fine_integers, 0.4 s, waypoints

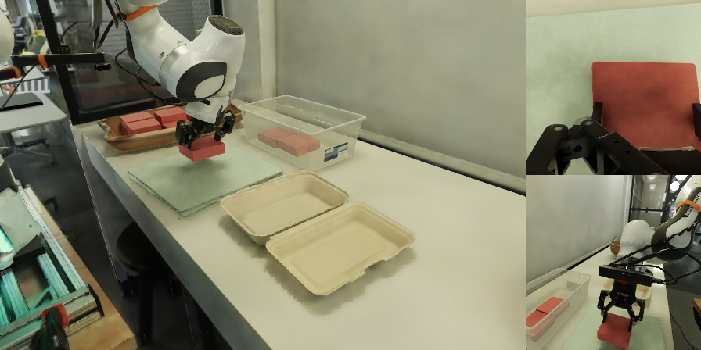R 460 61 71, 4 51 -86, 99 -13 -2, 78. Camera 25 -689 409, 58 68 -45, 75 -66 -5
46047,6121,7081,-20493,-17940,-5353,7806

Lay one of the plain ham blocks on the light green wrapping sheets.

45270,5543,4962,-20108,-18155,-5697,3825
